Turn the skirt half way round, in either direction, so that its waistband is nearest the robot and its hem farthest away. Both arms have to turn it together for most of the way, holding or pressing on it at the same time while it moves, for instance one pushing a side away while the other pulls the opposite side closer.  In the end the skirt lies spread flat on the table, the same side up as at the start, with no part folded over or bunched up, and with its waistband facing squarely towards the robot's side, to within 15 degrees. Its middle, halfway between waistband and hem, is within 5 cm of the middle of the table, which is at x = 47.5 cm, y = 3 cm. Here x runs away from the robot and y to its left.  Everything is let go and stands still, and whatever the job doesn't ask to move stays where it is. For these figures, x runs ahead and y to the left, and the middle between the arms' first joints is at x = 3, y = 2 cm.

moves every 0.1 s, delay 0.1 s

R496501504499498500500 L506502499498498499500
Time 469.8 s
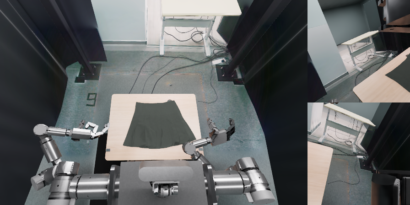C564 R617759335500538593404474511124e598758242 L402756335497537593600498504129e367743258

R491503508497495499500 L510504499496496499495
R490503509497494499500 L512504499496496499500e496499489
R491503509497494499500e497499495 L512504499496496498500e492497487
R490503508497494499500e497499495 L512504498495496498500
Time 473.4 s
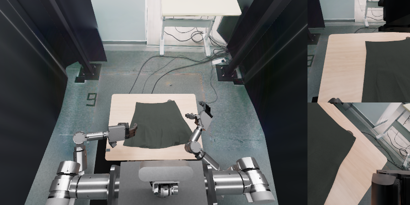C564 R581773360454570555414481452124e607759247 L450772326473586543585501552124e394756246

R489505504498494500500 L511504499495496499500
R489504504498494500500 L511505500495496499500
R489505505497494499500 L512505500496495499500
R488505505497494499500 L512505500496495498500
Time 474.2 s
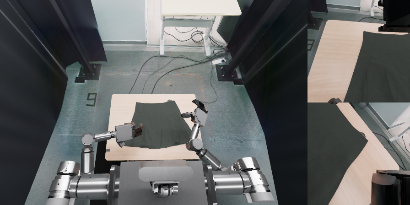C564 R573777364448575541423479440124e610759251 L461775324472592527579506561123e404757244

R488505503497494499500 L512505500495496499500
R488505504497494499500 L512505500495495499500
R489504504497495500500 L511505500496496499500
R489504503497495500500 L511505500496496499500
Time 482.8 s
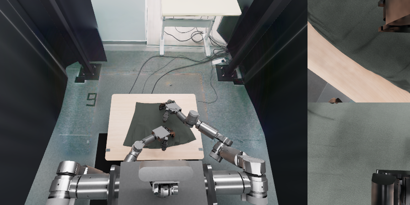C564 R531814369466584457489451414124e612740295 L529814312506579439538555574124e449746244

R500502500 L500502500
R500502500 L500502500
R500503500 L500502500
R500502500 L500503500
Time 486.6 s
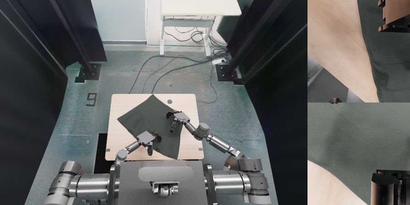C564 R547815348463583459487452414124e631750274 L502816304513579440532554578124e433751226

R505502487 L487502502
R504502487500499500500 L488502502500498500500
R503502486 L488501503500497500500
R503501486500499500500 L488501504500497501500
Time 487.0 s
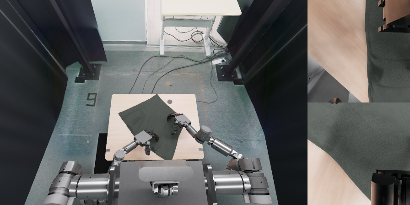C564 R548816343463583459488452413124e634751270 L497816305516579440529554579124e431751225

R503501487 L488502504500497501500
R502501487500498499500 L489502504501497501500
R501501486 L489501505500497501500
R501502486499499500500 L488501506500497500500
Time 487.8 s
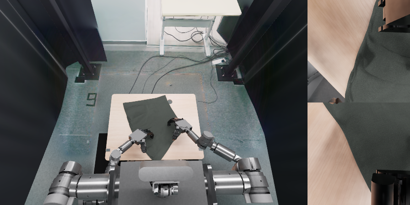C564 R549816332466584457492452413124e638751263 L488816310521579442522554581123e431752224

R499501487500498499500 L491502507500497501500
R498501487500497499500 L492502508500497501500
R498501487500497500500 L491501509500497501500
R497501486 L491501510501497501500
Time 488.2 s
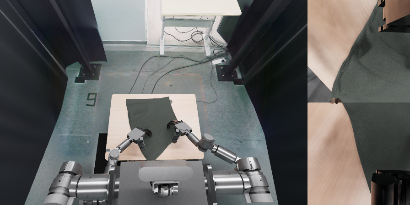C564 R548816326468584456495452412124e639752261 L485816314524578443518554582122e431752225

R497500487499498500500 L492502509501497501500
R497501487499497500500 L493501509500497501500
R496501488500497500500e499502491 L493501511500497501500
R495501487500496500500e498503490 L493502512500497501500
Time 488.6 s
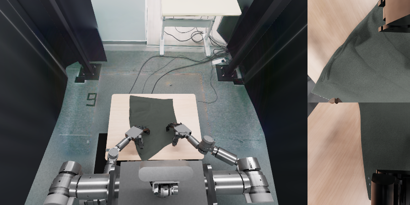C564 R547816321470584455499452412124e640752259 L482816318526579444514554583121e432752227

R495500487499497500500 L493502510500497500500
R494500488500497500500 L494501510500497500500
R493501488500496500500 L495501512
R493500488499496500500 L495501513500498501500
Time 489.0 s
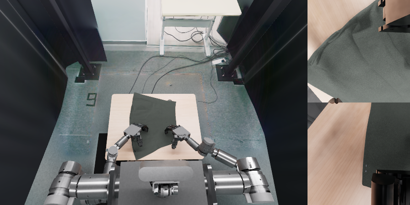C564 R544816316473584453503452412124e639752256 L480816323529578445510554583119e432753229

R493500489499497500500 L495501511501497501500
R492500490500497500500e496502494 L496501512
R491500490500496500500e495503495 L497501513500498501500
R490500489499496501500 L497501514500497501500e509499510
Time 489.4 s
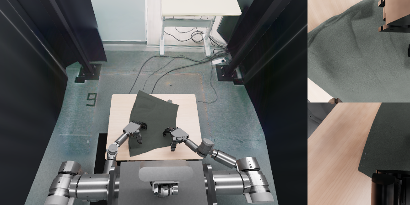C564 R541816311476584452508452413124e639753256 L478816328530579447507554584118e434753233

R491500490499497501500 L498501512
R490501491500497500500 L499500512500498500500
R489501492500496500500 L499501513
R489500492499496500500 L499501513500498500500
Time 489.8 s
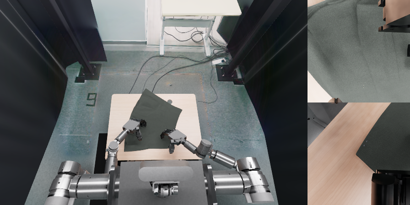C564 R536816308478584450513452413124e637753256 L478817334532579448504554584117e436753237

R490500493500497500500 L500500512500498500505
R489500494500497500500e491504496 L501500512500499501505
R488500494500496500500e490504498 L501501513
R486499494499497501500 L501501514500499500500
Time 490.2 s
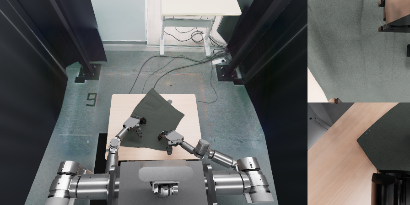C564 R531816305482584449518452414124e634754258 L478817340533579449502554584117e437753242

R488500495499497500500 L501500512
R489500497499497500500 L502500511
R487500497500497500500 L503500512500499501500
R486500497500497500500e489503501 L503500512
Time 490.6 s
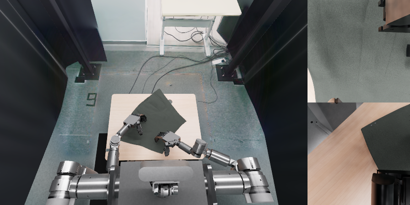C564 R526816303484584448522452415124e631755260 L479817345534579449501554584117e438752247

R488500497 L503501511
R487500498499498501500 L504501510
R486500499 L504500511
R486500500500498500500 L504500511
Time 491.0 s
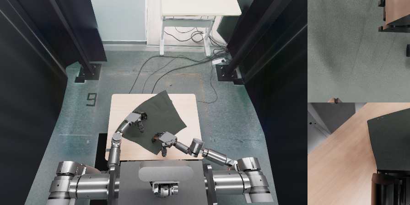C564 R521816302486584447525452416124e626756262 L481817350534579449501554584117e439751252

R488500499500498500500 L504500510500499500500
R488500500500498500500 L505500509
R487500501 L506501509
R486500502500498500500 L506501509
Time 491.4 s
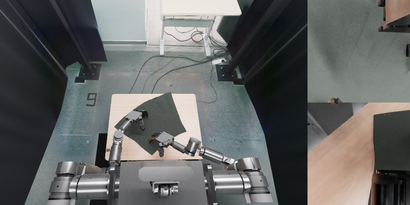C564 R515816302487584447528452417123e622756264 L483817354534579449500554584117e440750256

R487500502 L505500508
R488500503 L506500508
R487500503500499500500 L507500508
R487500503 L507500508500501500500
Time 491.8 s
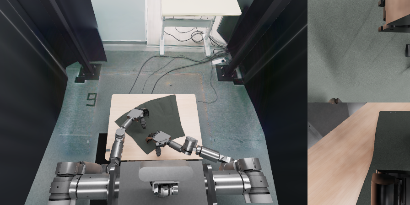C564 R509816303488584447530452417122e617756267 L485817358534579449500554584117e440749261

R488500503499499500500 L506500507
R493500501 L503500504500500500505e505496505
R494500501e492501498 L503500503500501500505
R491500503500499500500e490501498 L506500503500501500505
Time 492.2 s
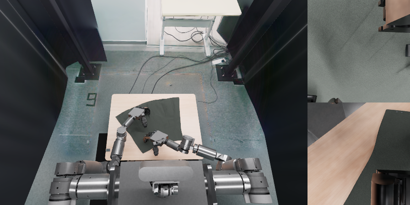C564 R506816304489584446530451418122e613755269 L487817360533579449501554584117e441748264

R491500503 L505500504500500500505
R492500502 L505500503499500500505
R493500502 L505500503500500500505
R493500503 L504501503500501500505
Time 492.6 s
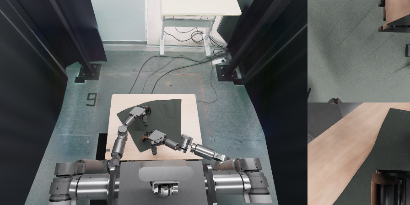C564 R502816305490584446531451418121e609755270 L489817362533579449501554584117e442747266

R495501502 L503500502500500499505
R496500502 L502500502500500500505
R496500502 L503501501499500500505
R496500502 L503500501500501500505
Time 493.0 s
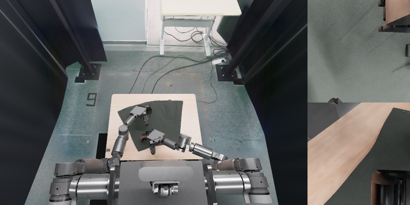C564 R500816306489584446531451418121e607755270 L490817363533579449501554584117e442746268

R496500502 L503500501500501500505
R497501501 L502501501
R498501501 L502500501500500500505
R497500501 L502500500500500500505
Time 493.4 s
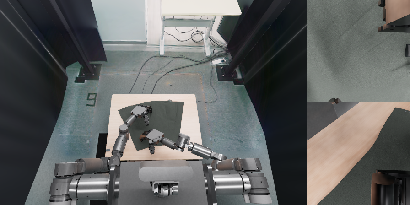C564 R499816307489584446531451418121e605755271 L491817363532579449502554584117e442745269

R497500502 L502501500500500500505
R498501501 L502501501500500500505
R498501500
R498500501 L501500500500500500505
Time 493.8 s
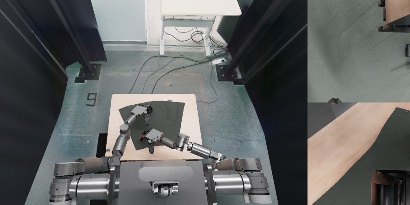C564 R497816308489584446531451418121e604754271 L492817364532580449502554584117e442745270

R498500501 L502500500500500500505
R498500501 L502500500500500500505
R498501501 L501501500500501500505
R498501501 L502501501499501500505
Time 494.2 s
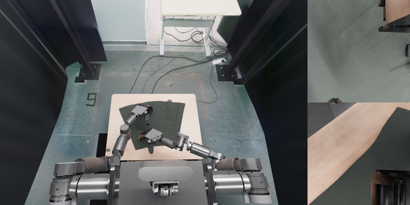C564 R497816308489584446531451418121e603754272 L492817364532580449502553584117e442745270

R498500501 L502500501499500500505
R498500501500499500500 L501500500500500500505
L501501500500500500505
L501501500500500500505
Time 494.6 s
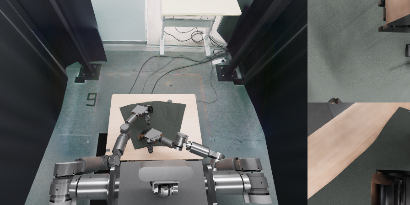C564 R496816308490584446532452419121e603754273 L493817365532580448502554584117e442744271

L501500500500500500505
L500500499500500500505
L500501499500500500505
L500500500500500500505
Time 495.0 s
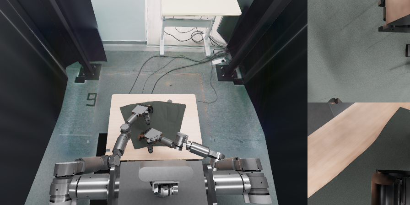C564 R496816308490584446532452419121e603754273 L493817365532579448502554584117e442744271

L500500500500500500505
L499500499500500500505
L499499499
L500500499500500501505
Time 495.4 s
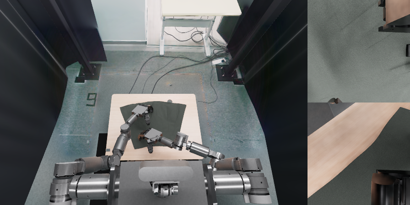C564 R496816308490584446532452419121e603754273 L493817364533579448502554584117e442744271

hold
hold
hold
hold
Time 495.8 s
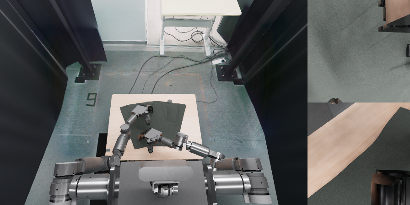C564 R496816308490584446532452419121e603754273 L493817364532579448502554584117e442744270

R500491500 L499492500500501499500
R500483500 L499483500
R510477503501502501500 L488477497501500500500
R520472506502503502500 L478474495502498500500
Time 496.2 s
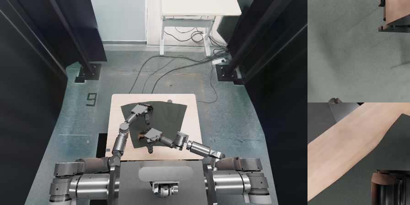C564 R497809308488584446531452418123e607754273 L491810364533579448503554584123e443746266

R530471508502505503500 L470474491504496499500
R537471510503507504500 L463472489505494498500
R539471509503507504500 L462472488504494498500
R539472509503507504500 L462473489504494498500
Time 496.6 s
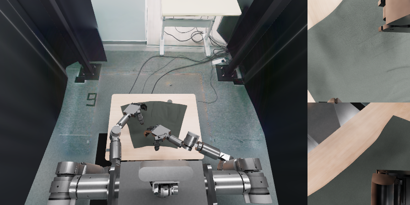C564 R511796312479585451527457414123e620755268 L477797360539581457497548588123e444748255

R538472510504508504500 L462472490505494498500
R537471510504508504500 L462472490505493498500e502502481
R536471509504508503500 L463472490505493499500e504500483
R536472509504509503500 L464471490505493498500
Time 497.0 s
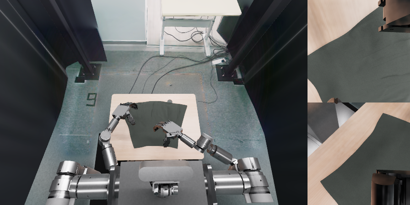C564 R527783317468586459518463409123e633754260 L460784356545583468489541591123e444750246

R532475508504508503500e523494487 L467475492504493498500
R528478507503507503500e521493491 L471479493504494499500
R516488505502504501500 L485488496502497500500
R504498501 L497497499
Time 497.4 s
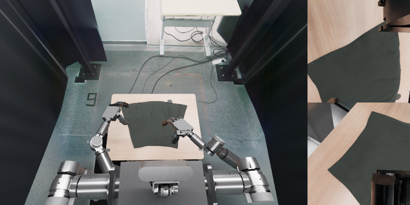C564 R539774320461586467510468406123e640752255 L448775353549584476482536592123e443751242

hold
hold
hold
hold
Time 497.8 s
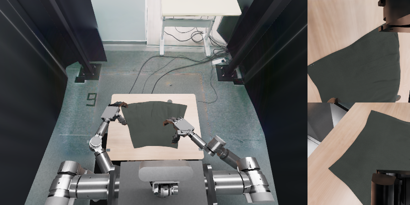C564 R539774320461586467510468406123e640752254 L449775353549584476482537591123e443751242

hold
hold
hold
hold
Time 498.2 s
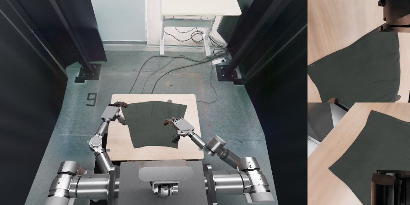C564 R539774320461586467510468406123e640752254 L449775353549584476482537591123e443751242

hold
hold
hold
hold
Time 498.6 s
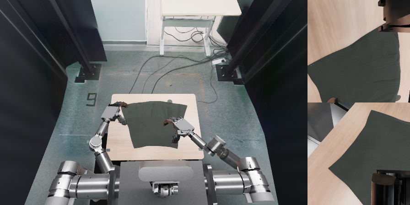C564 R539774320461586467510468406123e640752254 L449775353549584476482537591123e443751242

hold
hold
hold
hold
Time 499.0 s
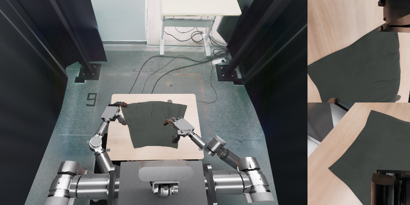C564 R539774320461586467510468406123e640752254 L449775353549584476482537591123e443751242

done
